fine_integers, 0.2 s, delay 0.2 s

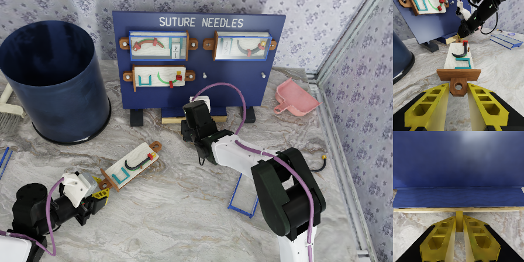R 508 -103 28, 71 4 -70, 6 -100 1, 11. L 291 152 58, 63 -69 -35, -73 -68 1, 28. Camera -1 2 841, 51 -11 -85, -4 -99 11
50845,-10257,2785,-28801,-851,-12129,1104,29078,15229,5760,20693,-8940,14293,2789

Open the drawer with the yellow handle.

45615,-10639,2688,-28809,-859,-12111,0,29101,15222,5748,20695,-8939,14291,1408
